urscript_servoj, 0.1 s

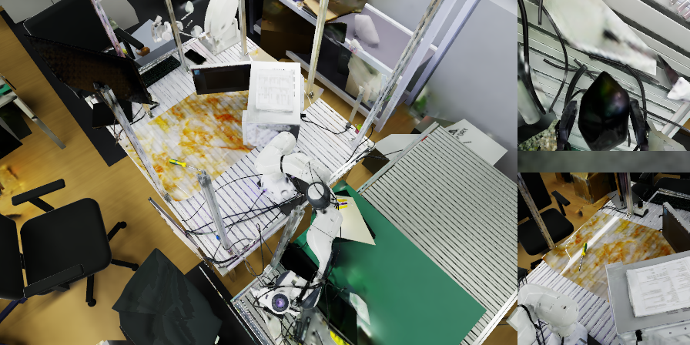R joints 12 -76 111 -91 73 105 36, -507 408 22, 5 -9 -99, 90 43 1, 60. Camera -579 590 1745, 35 -29 -89, -64 -77 0
servoj([0.2015, -1.3206, 1.9303, -1.5920, 1.2744, 1.8247, 0.6236])
rq_move(68)

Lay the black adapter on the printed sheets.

servoj([0.2536, -1.3133, 1.8534, -1.5955, 1.2367, 1.7865, 0.6271])
rq_move(195)
